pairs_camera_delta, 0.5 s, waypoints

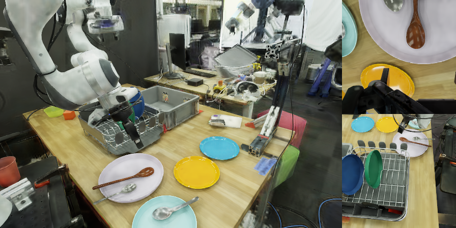R -120 109 688, 38 86 33, -35 -19 91, 88. Camera 530, -6 -90 -44

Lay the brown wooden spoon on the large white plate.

done
